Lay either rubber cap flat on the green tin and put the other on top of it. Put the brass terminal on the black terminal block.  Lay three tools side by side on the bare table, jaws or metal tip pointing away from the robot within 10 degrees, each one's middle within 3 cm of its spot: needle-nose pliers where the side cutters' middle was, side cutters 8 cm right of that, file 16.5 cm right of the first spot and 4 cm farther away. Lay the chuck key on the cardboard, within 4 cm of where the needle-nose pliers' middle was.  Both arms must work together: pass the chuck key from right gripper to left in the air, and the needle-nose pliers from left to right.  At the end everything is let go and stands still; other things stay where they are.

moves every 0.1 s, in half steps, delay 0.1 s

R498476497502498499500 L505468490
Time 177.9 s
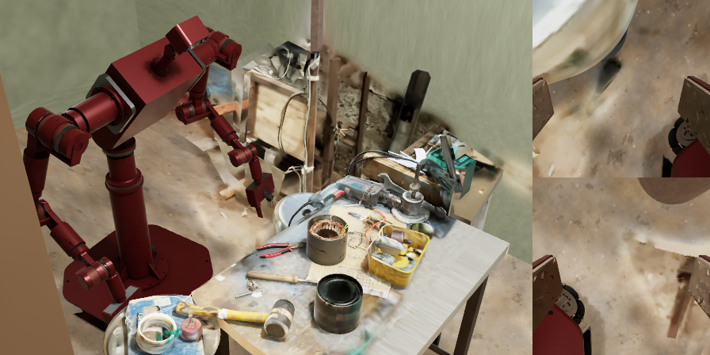C535 R389908604520598492448504415074e317805639 L499907772520598491447503415074e433805817 E500548

R501450490503496498500 L515434471499502503500
R496426486508494497500 L521406463
R494408483509494496500 L526388455499502503500
R491402482508494495500 L526382452500502504500
R491400482508492495500 L526380452500502504500
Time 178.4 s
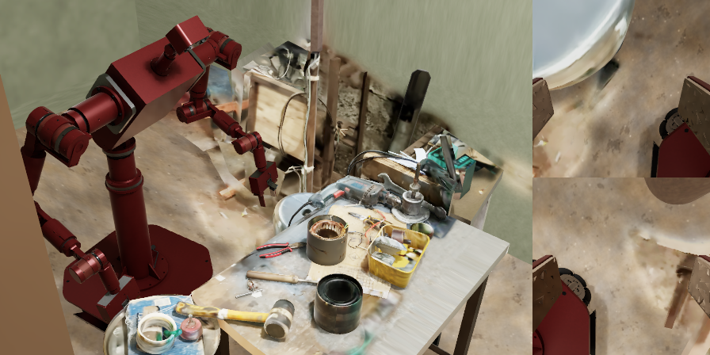C535 R387891603521598500452511413074e310802635 L502886766517598493448503415074e435806815 E500548

R489400483510492496500 L527380449499502503500
R492400484508494497500 L529382448498502504500
R492400484508494497500 L529384446
R491402482510492496500 L530382443
R493400481508492495500 L532382442497500495500
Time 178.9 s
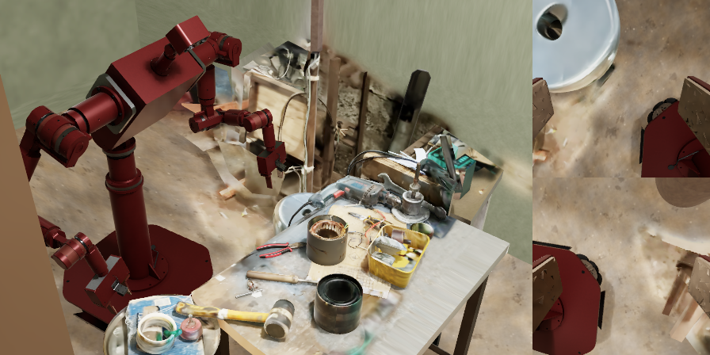C535 R383862599523596513460522411074e303797622 L510852754513599494447501415074e452811800 E500548

R493400481508492495500 L533384441495500492500
R492400484510492496500 L534386438492500491500
R492400484510494496500 L534386438492500491500
R493400481507494496500 L534384438494502490500
R493400481507492496500 L535384435494502490500
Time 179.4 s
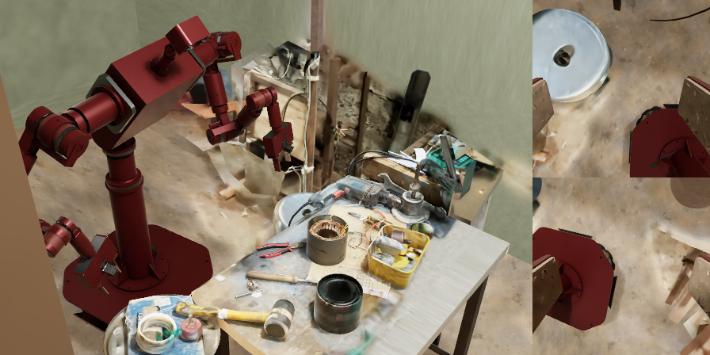C535 R380838596525594523466531411074e302793609 L516826741517598490449501414074e470809779 E500548

R492400484508492495500 L536386434494500490500
R492398484508492495500 L537386436494500490500
R492398484510492496500e517470423 L546394430492500488500
R494400483510492496500e519466422 L553402423492500488500
R492402484508492495500 L566418417495500489500e571430452
